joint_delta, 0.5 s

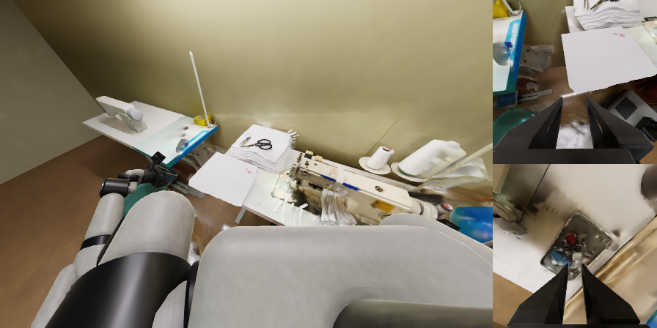R joints 42 46 60 -92 -15 29 -79, 163 -643 45, 18 4 -98, 17 -99 -1, 22. L joints 21 47 35 -107 11 25 -67, 475 433 148, 58 -44 -68, -61 -79 -1, 39. Torso joints 693. Base. Camera 63 61 669, 68 2 -74, 0 -100 -2

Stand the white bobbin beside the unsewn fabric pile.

R455490459533466519519501 L500500500500500500500501 B500500500
